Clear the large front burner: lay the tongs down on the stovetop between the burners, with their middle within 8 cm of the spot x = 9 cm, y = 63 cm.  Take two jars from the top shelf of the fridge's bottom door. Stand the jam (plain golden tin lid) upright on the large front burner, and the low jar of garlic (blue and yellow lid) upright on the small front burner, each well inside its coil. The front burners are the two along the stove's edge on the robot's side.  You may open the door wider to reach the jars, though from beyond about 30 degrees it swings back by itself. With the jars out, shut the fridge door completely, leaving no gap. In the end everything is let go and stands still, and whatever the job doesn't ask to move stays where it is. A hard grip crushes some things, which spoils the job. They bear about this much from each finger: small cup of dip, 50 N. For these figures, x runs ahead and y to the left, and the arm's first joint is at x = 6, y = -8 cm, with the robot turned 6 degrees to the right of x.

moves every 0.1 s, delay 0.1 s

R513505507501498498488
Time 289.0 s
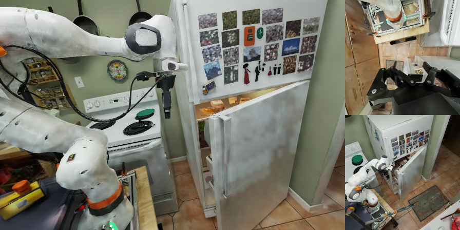C522 R484553376487598489490510599088e385485334

R525510514503497495488
R533513518503496494491
R537517521503495494500
R539518522503494493500
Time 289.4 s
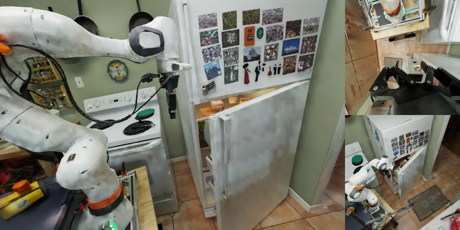C522 R492556380492599491488508599076e388483335

R541518523504494493500
R542517524504493492500
R542517524504493492500
R543516524504493492500
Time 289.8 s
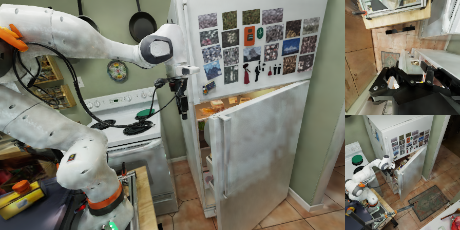C522 R504561387501600496483504599076e395481338

R543516524503494492500
R544516524503494492500
R544515524503493492500
R545514522503493492500
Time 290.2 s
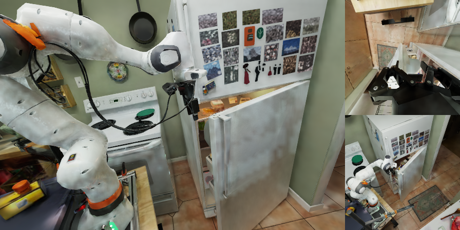C522 R517567395510599502478501598076e404479341

R545513520503493493500
R539509511502495494500
R533506501501496496500
R527502490500497497500
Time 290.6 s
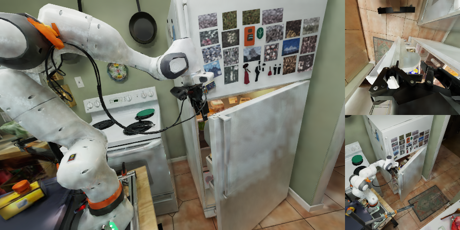C522 R526571399515599505474499597076e410479343

R522498482
R519497478
R517496477
R520496473499498498500
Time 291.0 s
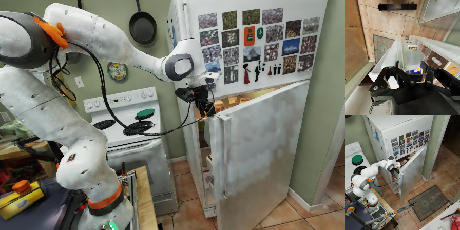C522 R530572394516599505473499596076e413478343

R523496467500497497500
R529496457500496496500
R535496448501495494500
R539496444501495493500
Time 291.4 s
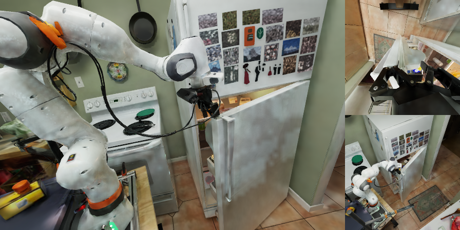C522 R533571387516599506470499596076e413478342

R540495444501495492500
R539495447502494492500
R534495457502495493500
R529496466501496494500
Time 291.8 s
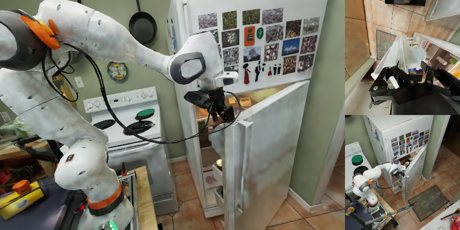C522 R543571371521597508466500594076e415478341

R525496473501497496500
R522496478
R522496480
R523496479
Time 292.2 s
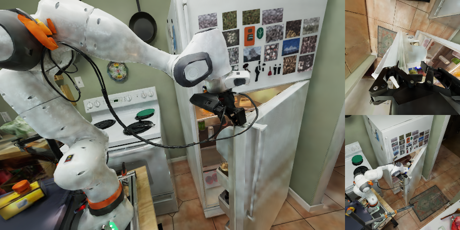C522 R547571365523597509465500594076e417478340

R512492494
R500488509
R492486521
R486482534500500499500
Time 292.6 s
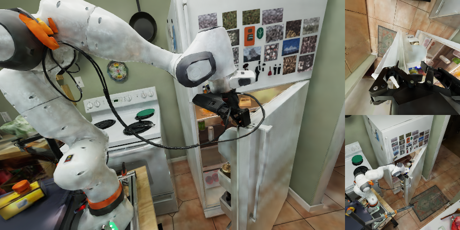C522 R548571364523597509464500593076e417478340

R481480543
R491487543499504501500
R502494540499507503500
R517502534498509504500
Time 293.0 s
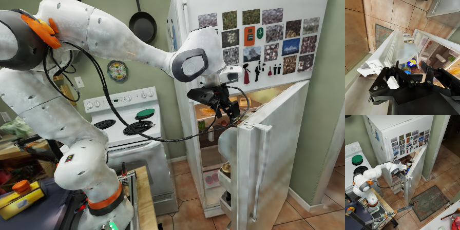C522 R545567378524597510465499594076e417478342

R529507532498510505500
R535511529497510505500
R530510522498508505500
R528508519498508505500
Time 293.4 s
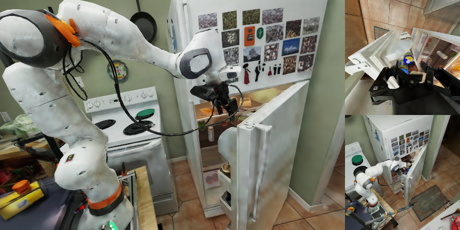C522 R551569387522597507473499596076e425479345

R524505517498507504500
R521502515498507503500
R518502514498506503500
R515501512498505503500
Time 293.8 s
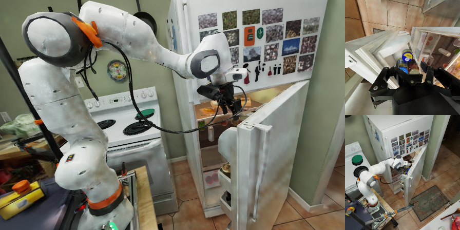C522 R558572392519598506479498598076e434481349

R513501510498504502500
R512500508498504502500
R510500507498503502500
R508500505498503502500
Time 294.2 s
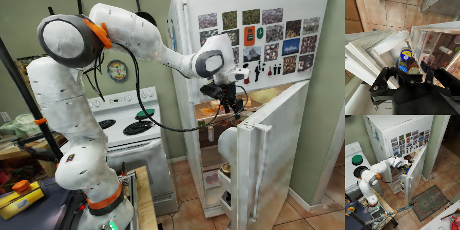C522 R560573395519598505481499598076e438482350

R507500505498503502500
R507500505498503502500
R505499504498503502500
R504498502498502501500
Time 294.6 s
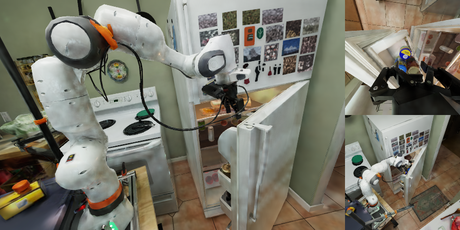C522 R562573396518598505482499598076e440482351

R503498501
R502498500
R501498499
R501498499
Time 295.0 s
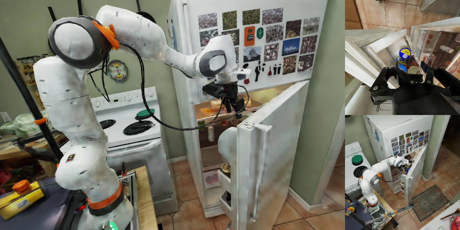C522 R562573396518598504483499599076e441483351

R501498500
hold
hold
hold
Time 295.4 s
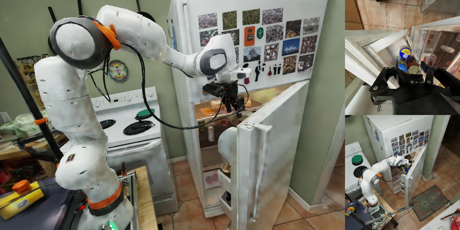C522 R563572396517598503484500599076e441483352

hold
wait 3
R503514501500504499500
R507528503500508498500
R510537505501510497500
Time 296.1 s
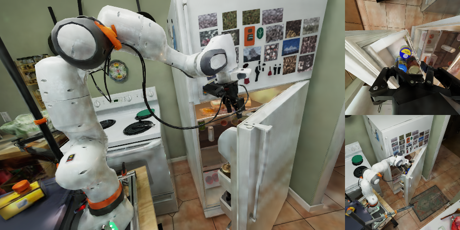C522 R563574396517599501487501599076e443484352

R511544505501510497500
R509545503501509497500
R506541499501506497500
R503535497501504497500
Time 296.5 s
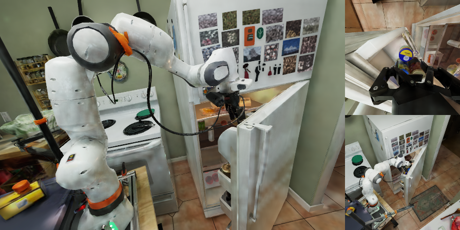C522 R566587398518598500496501600076e448486354

R501524496501502497500
R499519494501501497500
R499516493
R498514493
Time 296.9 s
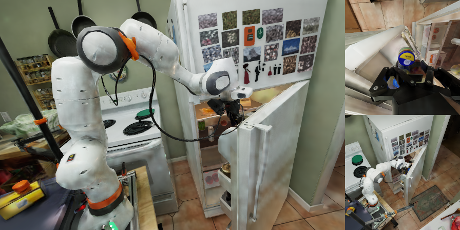C522 R567594397519598500498501600076e451487355

R498514493
R498513494
R499512495
R499510495
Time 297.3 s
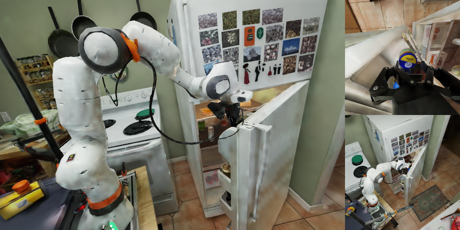C522 R567598397519598500498501600076e452488355

R499509495
R499509495
R499507495
R499506495
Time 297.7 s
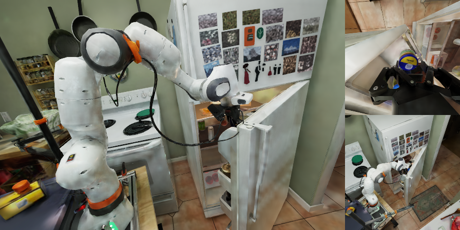C522 R567599396519598500498501600076e452488355

R499504495
R499502495
R499502495
R499502495
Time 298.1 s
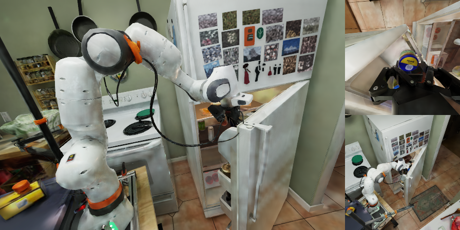C522 R567600396520598500498501600076e453488355

R498501496
R497500497
R497498498
R496498499
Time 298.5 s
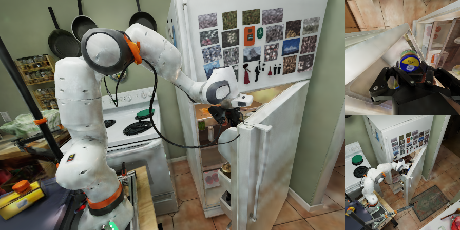C522 R567601396521598500498500600076e453488355

R497498499
R497498499
R498498499
R499498500
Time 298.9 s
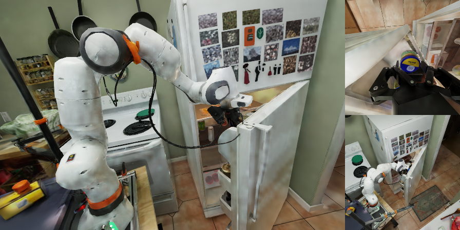C522 R567601395521598500498500600076e452488355

hold
hold
hold
hold
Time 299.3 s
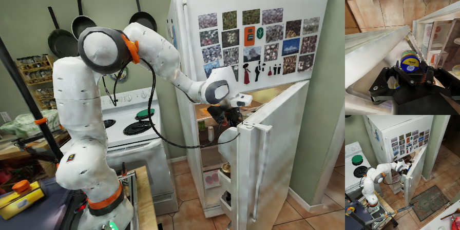C522 R566600395521598500498500600076e452488355

hold
R500500500500500501460
R500500500500500501460
R500500500500500501460
R500500500500500501460
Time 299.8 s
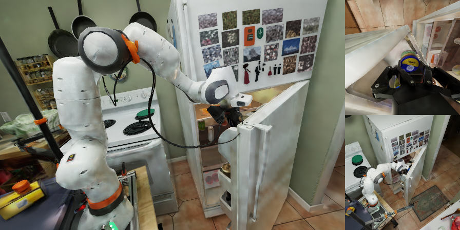C522 R566600395521598500498500600064e452488355

R500500500500500501460
R500500500500500501460
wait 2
R500491501
R500483502
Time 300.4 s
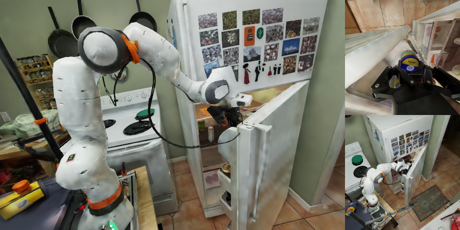C522 R566600395521598500498500600064e451488355

R501474503
R502465505
R503460506
R502458508
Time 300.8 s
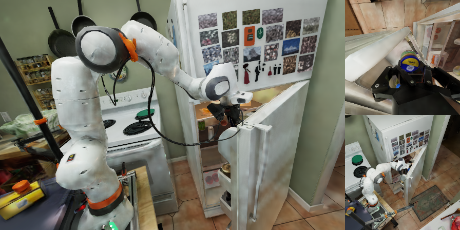C522 R566595394519598499499502600064e450487354

R499455509
R497453510
R496448511
R495444512502498498490
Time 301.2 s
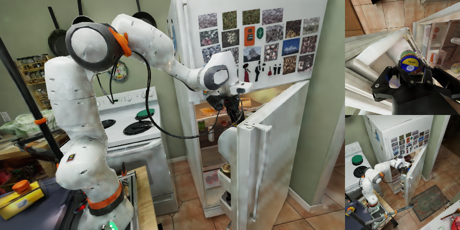C522 R565584395519598498500502600064e445485353

R492443511502497498490
R489443510502496498490
R480449507502491499490
R472455505502487499490
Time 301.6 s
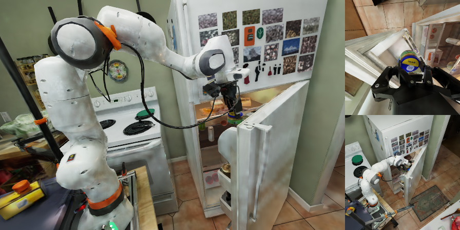C522 R562569396520598499497502600064e439482351

R463467501502482499490
R456477498502479499490
R450487494502476498490
R446492492502475498490
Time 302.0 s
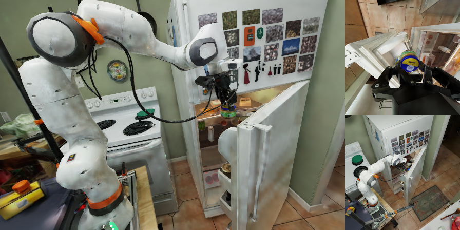C522 R552562396518598503479501598064e429480348

R445495492502474498490
R445495493502474497490
R446495496503475497490
R447495499503475496490
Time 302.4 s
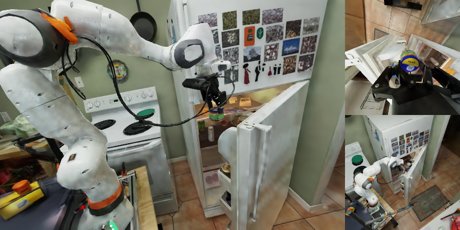C522 R534562393515599507453501588064e415479342

R447495503503475496490
R448495506503476496490
R449495510504477497490
R449495513504477497490
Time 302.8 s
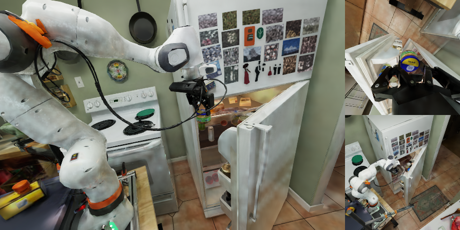C522 R521563394513599510436500577064e405479337

R452496518504479497490
R454496523504480497490
R456496526503481497490
R459496530503483497490
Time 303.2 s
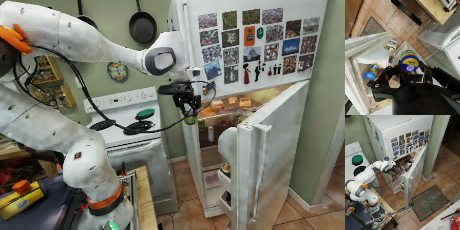C522 R507564399510599514422499562064e397481331

R462497533503484497490
R464497535503485497490
R466497537503486497490
R469497539503487497490
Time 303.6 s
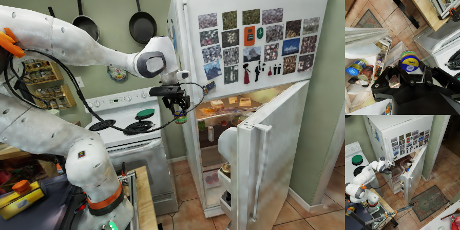C522 R495565408508599515413499550064e394483328

R470497541503488497490
R472497542504488497490
R472497543504488497490
R474498544504489497490
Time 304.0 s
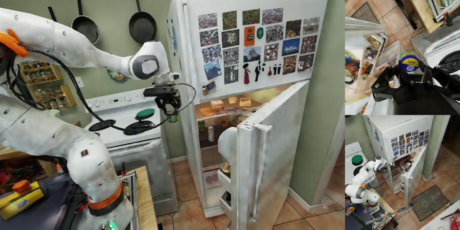C522 R484566419506599516408499539064e394483327

R475499545504489497490
R476500546504489497490
R476500548504489498490
R476499549504489498490
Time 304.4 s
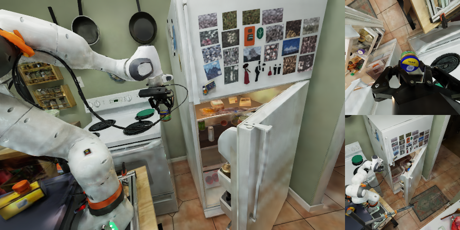C522 R474568429504599516404500529064e395482327

R476497551505489498490
R476496552505489498490
R475495552505488499490
R474496551504488499490
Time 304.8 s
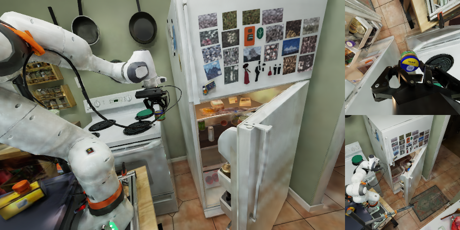C522 R464570439503599517402500518064e397481329

R473496551504488499490
R471496550504487499490
R469496550504487500490
R467496549505487500490
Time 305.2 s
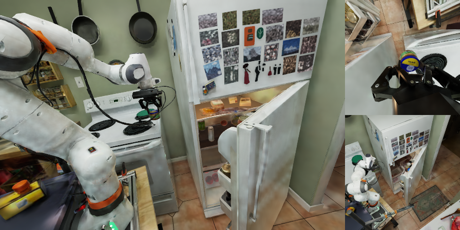C522 R454571449501599517400500507064e401480333

R465497547505487500490
R464497545505486500490
R463497544505486500490
R461497542505486500490
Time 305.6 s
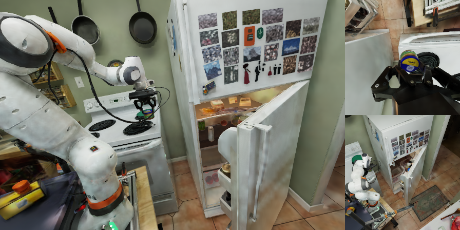C522 R441573458498599517400500492064e404479337

R460497540505486500490
R458497539505486501490
R457497537505486501490
R455497535505486501490
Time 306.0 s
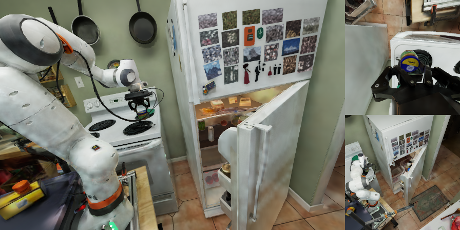C522 R429574464496599516402500480064e405479340

R455497534505486501490
R453497531505485501490
R452497529504485501490
R452497528504485501490
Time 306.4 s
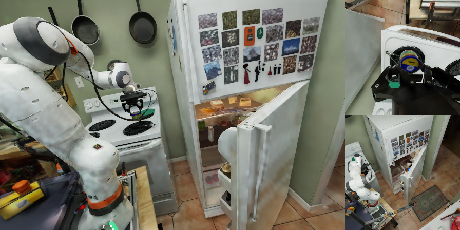C522 R414576468494599515406499465064e406479343

R451497526505485501490
R451497524505485501490
R451497522505486501490
R450497520505486502490
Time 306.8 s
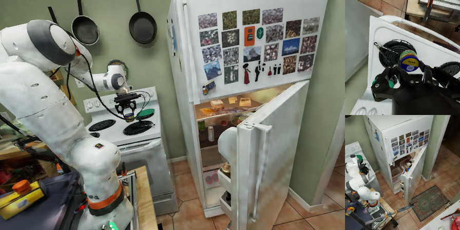C522 R401578470491599514411499454064e407479346

R450497518505486502490
R450497517505486502490
R449497516504486502490
R448496515504486502490
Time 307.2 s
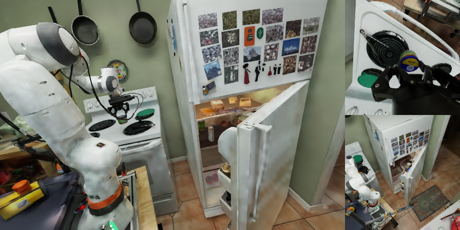C522 R387580470489599513418499443064e407479348

R447496515504485501490
R448497515505485501490
R448497516505485501490
R448498516505486502490
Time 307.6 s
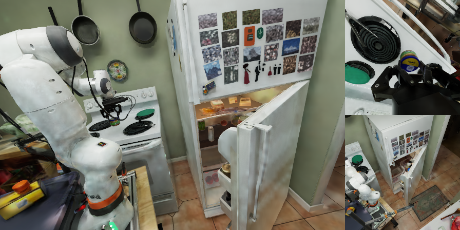C522 R372581469487599511427498432064e407479351

R448498516504486502490
R447497516504486502490
R446497516504485502490
R445497516504486502490
